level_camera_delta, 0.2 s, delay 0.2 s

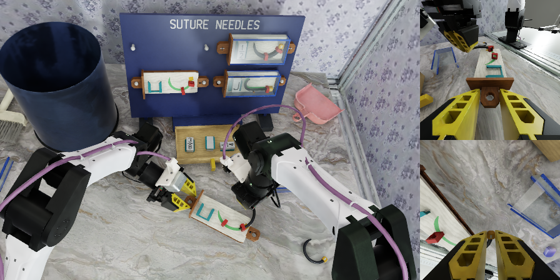R 183 769 297, 2 100 0, 77 -1 64, 11. L 31 784 294, 85 32 -42, -44 0 -90, 28. Camera 841, 9 85 51, 99 -11 0

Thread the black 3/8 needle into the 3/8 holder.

R503496488500533502489 L501500500500500500486
